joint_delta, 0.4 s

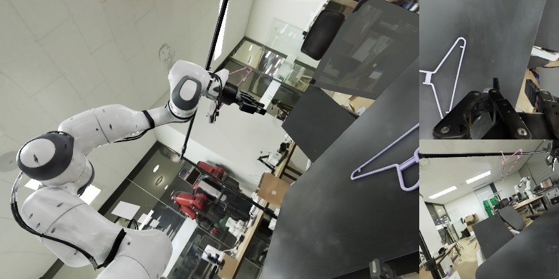R joints -64 4 46 -119 16 137 47, 610 -153 387, 34 16 -93, 91 21 36, 43. Camera -54 -561 353, 68 71 19, 47 -23 -85

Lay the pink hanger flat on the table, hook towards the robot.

R462451486507925438074499
